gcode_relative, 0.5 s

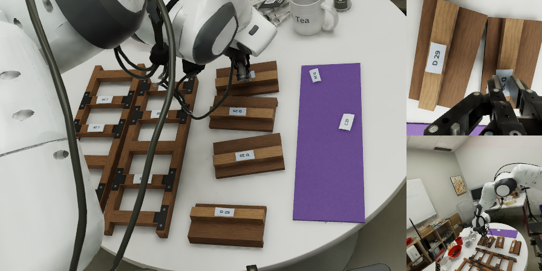R 661 -195 65, 19 -3 -98, 97 -12 19, 18. Camera -84 -175 853, 61 10 -79, -15 -96 -23

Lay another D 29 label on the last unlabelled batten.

G91 G1 X2.9 Y1.6 Z-5.8 A0.1 B0.2 C-0.2 S7.2
